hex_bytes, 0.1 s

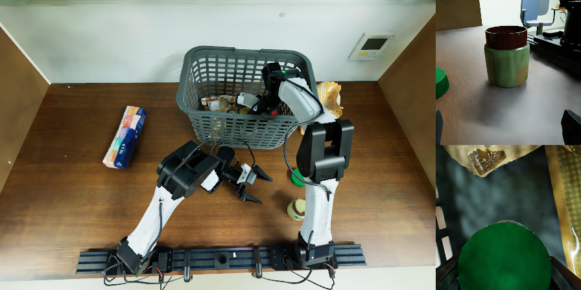R 138 695 479, -36 93 7, 26 3 97, 67. L 177 760 232, 88 5 -47, -47 -2 -88, 88. Camera 802, 1 88 48, 100 -2 0

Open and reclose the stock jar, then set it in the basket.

7F88097F67F67F380093E800800800800800800428
